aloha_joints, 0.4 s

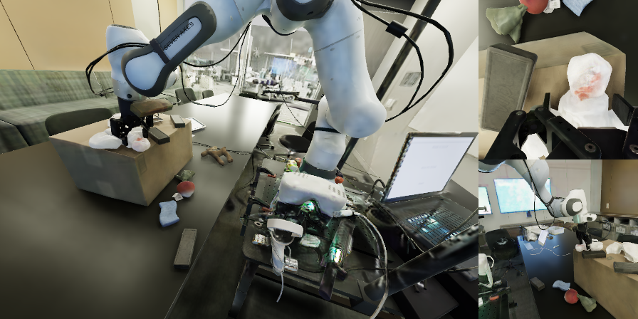R joints 9 32 5 -100 -9 141 23, 688 163 290, 15 0 -99, 7 100 1, 81. Camera 193 565 595, 17 -83 -53, -95 -29 15
[0.162, 0.558, 0.086, -1.737, -0.151, 2.455, 0.407, 0.92]

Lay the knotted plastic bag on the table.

[0.162, 0.555, 0.085, -1.742, -0.151, 2.455, 0.407, 0.89]
